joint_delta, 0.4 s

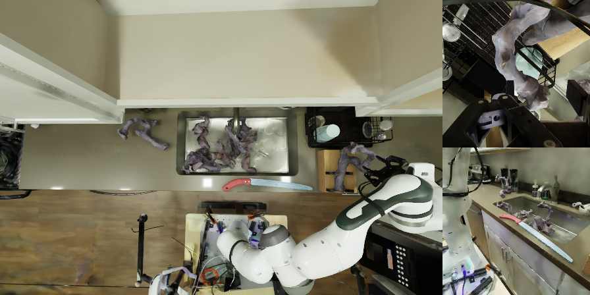R joints -42 19 -21 -71 34 97 -110, 463 -528 302, 45 9 -89, -68 69 -27, 60. Camera 420 54 1150, 9 6 -99, 5 -100 -6

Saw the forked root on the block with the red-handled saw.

R496441541416521500640499
